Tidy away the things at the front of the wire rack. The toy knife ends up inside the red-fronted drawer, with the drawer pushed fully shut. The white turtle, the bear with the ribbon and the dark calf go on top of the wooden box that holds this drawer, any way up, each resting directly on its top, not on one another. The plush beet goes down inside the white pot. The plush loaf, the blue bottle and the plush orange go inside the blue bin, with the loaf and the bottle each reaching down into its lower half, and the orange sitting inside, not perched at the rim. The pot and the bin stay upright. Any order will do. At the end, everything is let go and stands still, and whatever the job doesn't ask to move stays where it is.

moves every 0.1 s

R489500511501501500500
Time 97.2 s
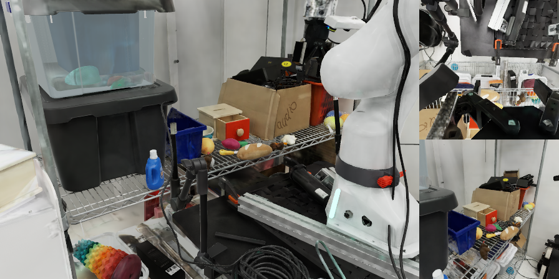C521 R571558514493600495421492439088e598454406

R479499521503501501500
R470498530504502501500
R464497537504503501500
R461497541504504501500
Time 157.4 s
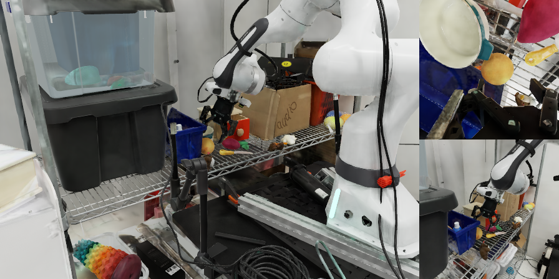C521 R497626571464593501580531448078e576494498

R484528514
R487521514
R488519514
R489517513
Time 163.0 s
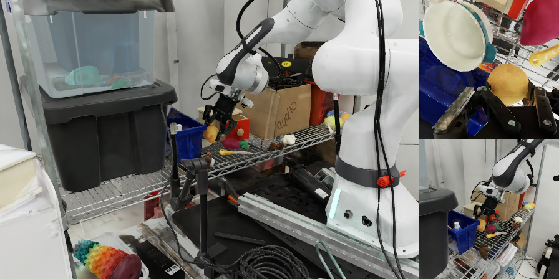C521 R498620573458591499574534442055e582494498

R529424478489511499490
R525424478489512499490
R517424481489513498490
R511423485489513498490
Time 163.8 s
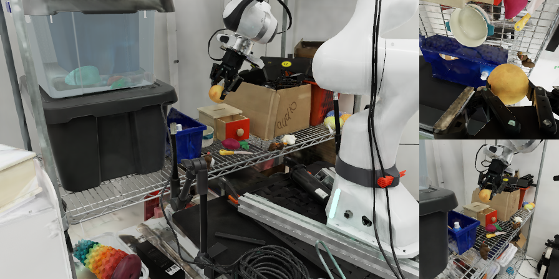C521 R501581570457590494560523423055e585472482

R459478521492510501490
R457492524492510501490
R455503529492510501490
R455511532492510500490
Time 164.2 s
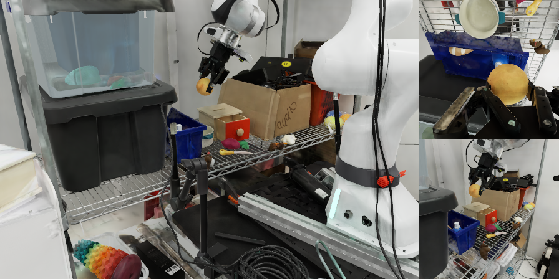C521 R489577574456589493553519417055e579475486

R455519533492509500490
R456524533492509499490
R457526533493509499490
R459530532493510499490
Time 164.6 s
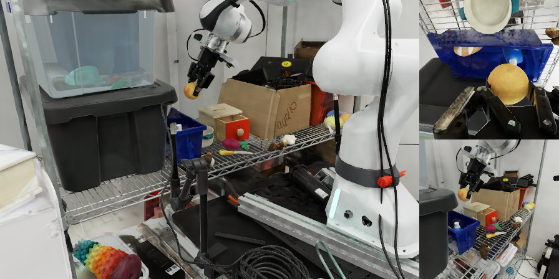C521 R477583580455589491546515413055e572486493

R460533531493510498490
R462535529493509498490
R464538526495507498490
R466541523497505498490
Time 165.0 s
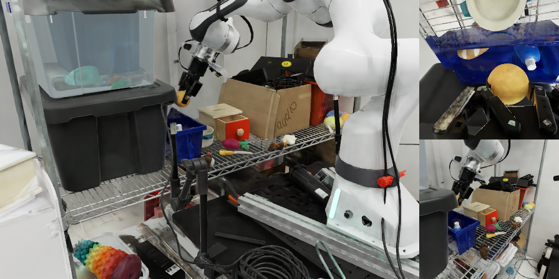C521 R467592585454588489540510409055e564498498

R472537520498504498490
R476540514498503498490
R478542510499502497490
R484533508499502497490
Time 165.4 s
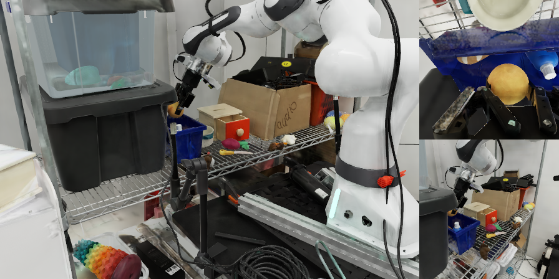C521 R461604586453588488539509408055e558510501

R484533506500502497490
R484531506500502497490
R484530506501502497490
R487523507501502497490
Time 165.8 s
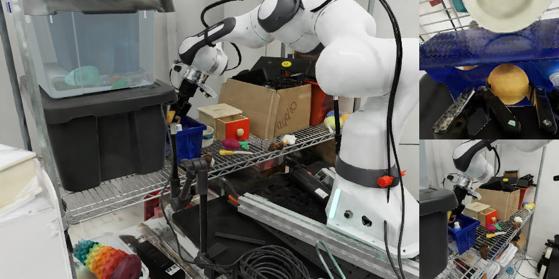C521 R457612586453588487539507408055e555517502

R488522507501502497490
R489519508502503497490
R490518507502502497490
R491517507502502497490
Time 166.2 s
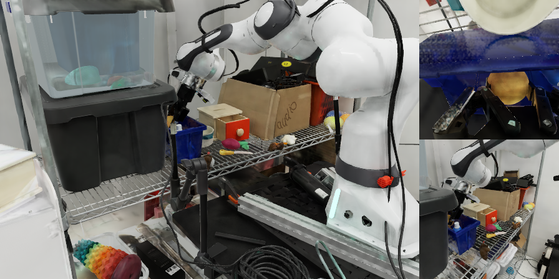C521 R455616585453588487539507408055e552521501

R491516507502502497490
R491515507502502498490
R491514507502502498490
R492514506502502497490
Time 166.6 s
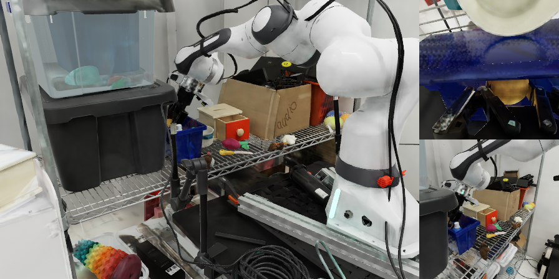C521 R454619585453587487539507408055e551524501

R492512506502502497490
R493510506502502497490
R494507507502502497490
R496506507502502497490
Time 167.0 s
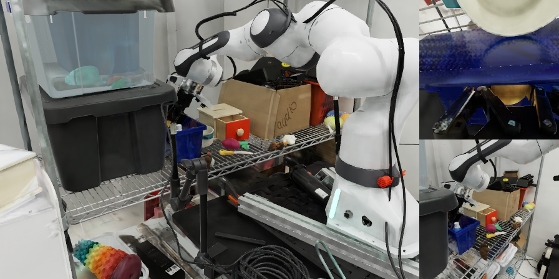C521 R453621585453587487539507408055e550526501

R497505507502502497490
R497505506502502497490
R496504505501502498490
R497501504
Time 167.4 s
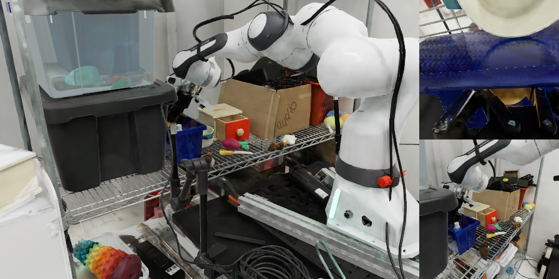C521 R452622586455588489538508408055e548527500

R499499504
R501498503
R503498502
R503499500
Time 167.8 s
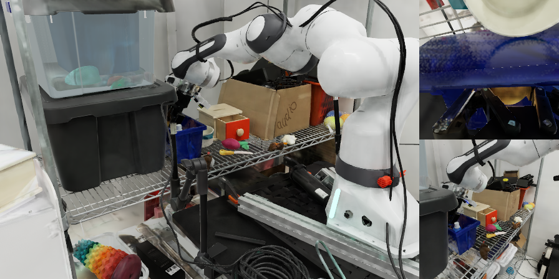C521 R452622587455589490537509407055e547529500

R502500498
R501500497
R501500497
hold
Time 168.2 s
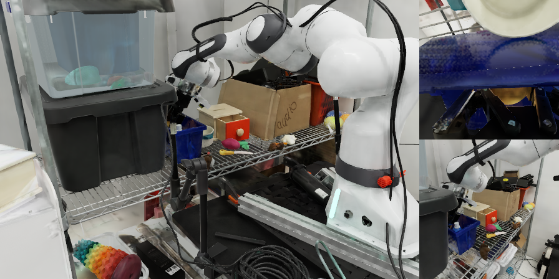C521 R452622587455589490537508407055e547529500

hold
hold
R501499499500499500529
R501499499500499500529
R501498499500500500529
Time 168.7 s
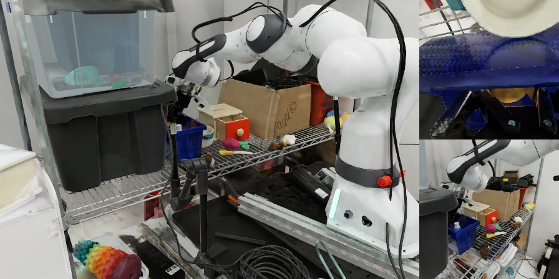C521 R452622587455589489537508407067e547529500

R501498499500500500522
R505487501501499498513
R510475502502498497500
R515463503505496493500
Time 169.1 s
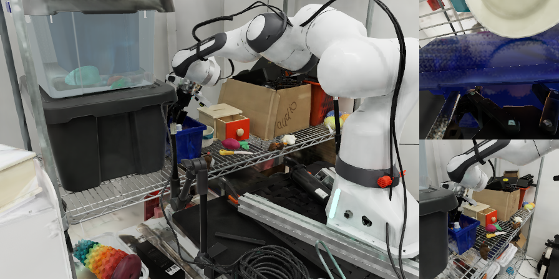C521 R453620588456589491538509408084e548527500

R519456502506493489500
R524453499507492486500
R526454498508491485500
R534461494508491485500
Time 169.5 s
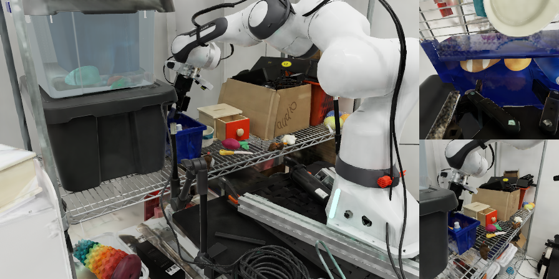C521 R458607591465594494546512412084e549517499

R542468491508490485500
R544476489507491486500
R550485486506490486500
R555491485506489487500
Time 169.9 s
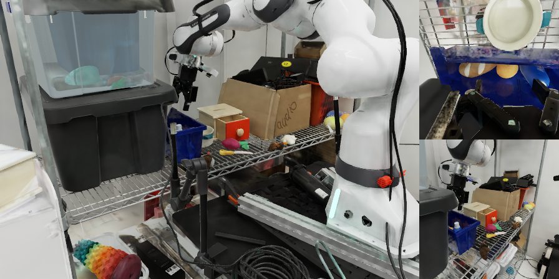C521 R468600591478597499554511417084e552506497

R556494484506488488500
R556499484506488489500
R554503485507488489500
R551506485507488490500
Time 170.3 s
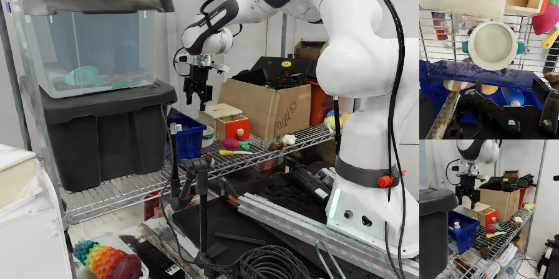C521 R484601588490599501563507423084e556496495

R549511485507488490500
R547514485506487490500
R545515486506487491500
R543517487506487492500
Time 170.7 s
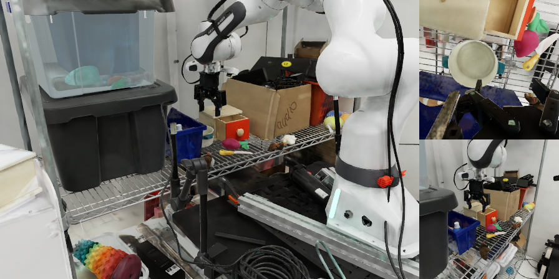C521 R498607586501600504572502430084e559491494

R540519488506487492500
R537518488505488493500
R526512490504491495500
R520510492504492496500
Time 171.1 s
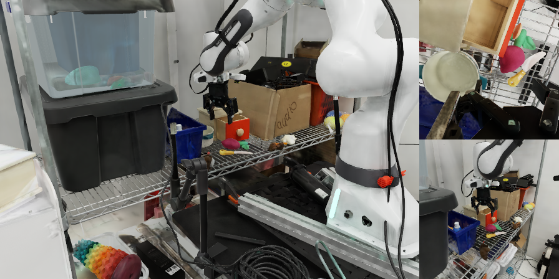C521 R509614584509599507578498437084e561490493

R516507494504492497500
R514507494504492497500
R512506495503493498500
R509504495503494498500
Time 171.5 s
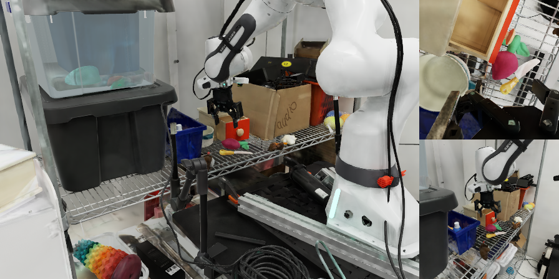C521 R514618583513599509580495441084e561490493

R506502496503494499500
R505502497503494499500
R504502497503495499500
R504502498503495499500
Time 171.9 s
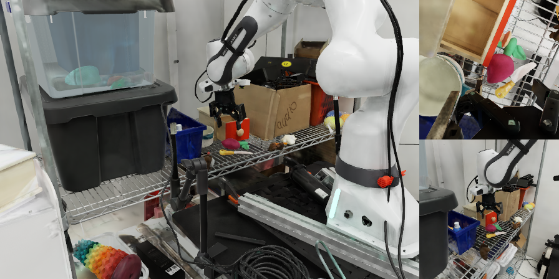C521 R516620582515598509582493443084e561490493

R502502498503495500500
R500500498503496500500
R498499499503496501500
R497497499503497501500
